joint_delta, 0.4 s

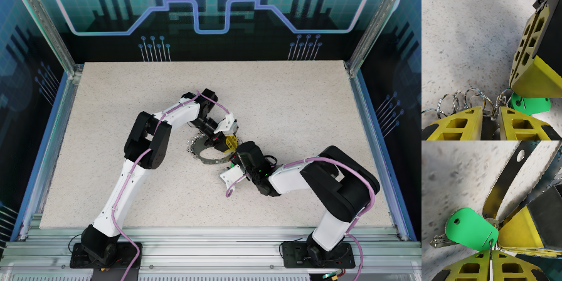R joints 40 98 31 25 16 -103, 323 -92 30, 72 26 -65, 40 61 69, 3. L joints -30 154 123 -56 61 76, 359 -75 18, -43 -75 -50, -90 41 16, 16. Camera -159 -2 953, 50 1 -86, 0 -100 -1

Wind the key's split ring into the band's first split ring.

R497502505498497497497 L501499496499504502485
